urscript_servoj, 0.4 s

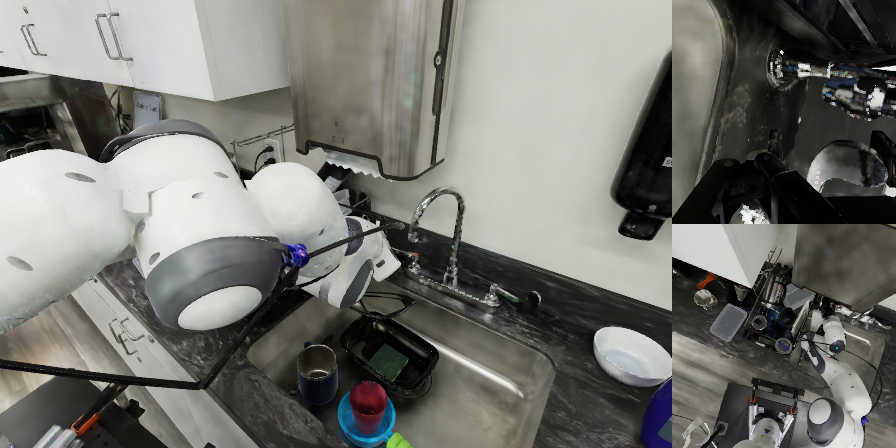R joints -46 65 31 -96 -36 199 73, 791 -163 214, 80 13 -59, 57 14 81, 67. Camera 75 -471 742, 73 46 -51, 52 -85 -4
servoj([-0.8037, 1.1340, 0.5475, -1.6678, -0.6263, 3.4787, 1.2733])
rq_move(61)

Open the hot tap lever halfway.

servoj([-0.6508, 0.9759, 0.2704, -1.8136, -0.6158, 3.6111, 1.1323])
rq_move(60)
